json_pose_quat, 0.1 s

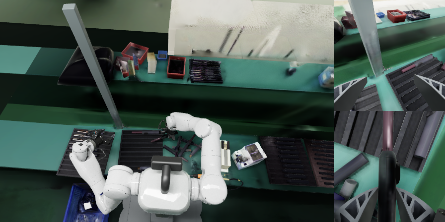R 452 -5 84, 1 14 -99, 91 41 7, 26. L 363 412 235, 76 -31 -57, -37 -93 1, 90. Camera -154 2 1423, 52 2 -85, 7 -100 2
{"right": {"position": [0.452, -0.005, 0.084], "rotation": [0.032, -0.540, -0.839, -0.062], "gripper": 0.026}, "left": {"position": [0.363, 0.412, 0.235], "rotation": [0.094, 0.870, -0.165, 0.455], "gripper": 0.090}}

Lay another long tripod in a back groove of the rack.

{"right": {"position": [0.461, 0.079, 0.076], "rotation": [0.047, -0.608, -0.786, -0.103], "gripper": 0.000}}
